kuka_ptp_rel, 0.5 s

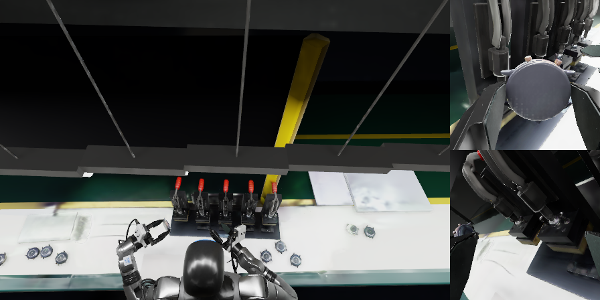R joints -3 -43 32 -47 73 -1 -14, 233 -19 185, 74 67 -2, 48 -55 -68, 81. L joints -2 42 42 -17 -40 33 -74, 237 196 196, 56 -83 -5, -83 -56 7, 50. Camera -84 -42 1213, 57 -1 -82, -1 -100 1

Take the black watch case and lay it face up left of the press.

R: PTP_REL {A1 -0.20, A2 -0.32, A3 -0.35, A4 0.06, A5 0.81, A6 0.26, A7 0.20}
R: GRIP(81.3)
L: PTP_REL {A1 -1.90, A2 27.50, A3 -15.98, A4 12.81, A5 12.01, A6 11.07, A7 6.30}
L: GRIP(39.6)
